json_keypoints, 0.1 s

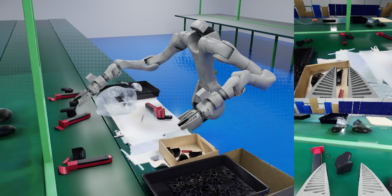R 758 -271 77, 82 12 -56, 14 -99 0, 97. L 339 459 156, 81 -11 -57, -12 -99 1, 31. Camera 982 1678 803, -33 -88 -34, -94 35 0
{"right": {"points": [659.8, -284.9, 144.8, 749.7, -212.8, 77.2, 766.6, -329.0, 77.7]}, "left": {"points": [241.3, 471.9, 224.9, 335.6, 433.7, 156.3, 342.0, 484.7, 155.9]}}

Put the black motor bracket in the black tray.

{"right": {"points": [680.3, -289.7, 126.3, 768.6, -214.1, 58.5, 788.1, -334.1, 59.2]}, "left": {"points": [241.3, 472.0, 224.9, 335.5, 433.0, 156.3, 342.2, 485.5, 155.9]}}
